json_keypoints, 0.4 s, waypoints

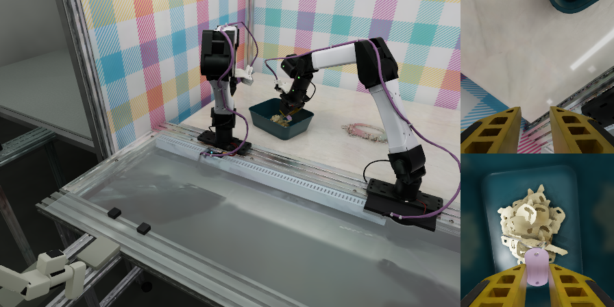R 227 152 69, 14 31 -94, 91 -42 -1, 20. L 152 384 132, 14 13 -98, -75 -63 -19, 27. Camera -907 -241 661, 72 42 -55, 50 -87 0
{"right": {"points": [210.6, 114.7, 182.1, 209.4, 160.9, 69.6, 245.2, 144.0, 69.2]}, "left": {"points": [135.6, 368.4, 249.8, 134.3, 369.5, 127.6, 169.7, 399.3, 136.5]}}

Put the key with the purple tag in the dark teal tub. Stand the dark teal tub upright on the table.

{"right": {"points": [209.8, 124.1, 165.9, 197.4, 173.8, 52.6, 256.4, 145.5, 52.6]}, "left": {"points": [135.6, 368.5, 250.6, 134.4, 368.6, 128.3, 170.4, 398.6, 137.3]}}
